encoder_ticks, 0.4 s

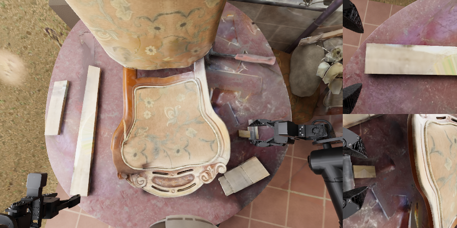R joints 4 -54 2 -104 -2 12 78, 365 -292 73, 6 60 -80, 100 -10 1, 56. L joints -5 134 -72 -138 103 8 5, 103 483 95, 8 0 -100, -3 -100 -1, 92. Camera 302 5 890, 18 6 -98, 1 -100 -6
2094,1436,2073,864,2023,2188,2930,56,1996,3570,1226,483,3220,2135,2111,92

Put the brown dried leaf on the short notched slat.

2081,1436,2084,875,2025,2177,2936,56,1992,3586,1226,475,3225,2138,2104,92
